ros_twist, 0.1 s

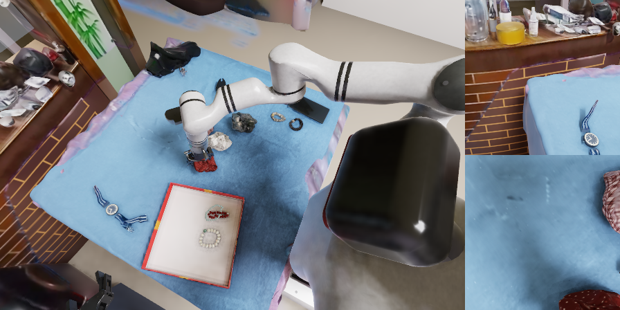R 427 -86 44, 10 0 -100, -62 -79 -6, 59. L 427 332 231, 79 -20 -57, -24 -97 1, 64. Camera 198 121 756, 18 -36 -92, -89 -46 0

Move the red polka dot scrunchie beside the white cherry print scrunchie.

right_twist: {linear: {x: -0.003, y: 0.003, z: -0.006}, angular: {x: 0.04, y: 0.00, z: 0.07}}
right_gripper: {position: 0.047}
left_twist: {linear: {x: 0.000, y: 0.000, z: 0.000}, angular: {x: 0.00, y: 0.00, z: 0.00}}
left_gripper: {position: 0.064}
